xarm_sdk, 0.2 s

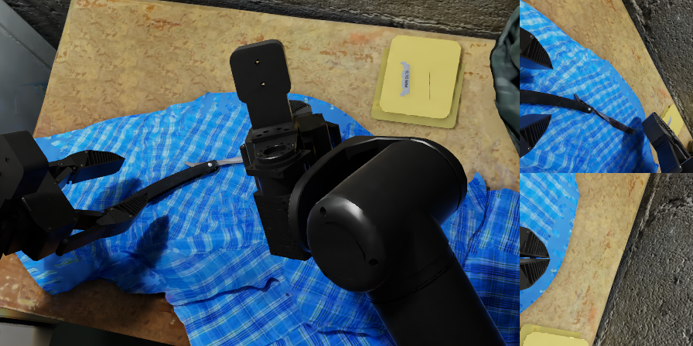R 428 -6 68, 57 24 -79, 39 -92 0, 0. L 313 164 73, 53 -44 -73, -66 -75 -2, 49. Camera 178 -173 848, 21 23 -95, 22 -96 -18
right.set_servo_cartesian([427.6, -6.3, 68.5, 179.8, -38.3, 23.4])
right.set_gripper_position(0)
left.set_servo_cartesian([313.4, 164.0, 73.5, -178.5, -43.3, -42.0])
left.set_gripper_position(440)

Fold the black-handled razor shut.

right.set_servo_cartesian([417.1, 11.7, 58.4, 180.3, -38.2, 23.8])
left.set_servo_cartesian([309.8, 155.2, 61.5, -179.8, -40.1, -45.1])
left.set_gripper_position(376)
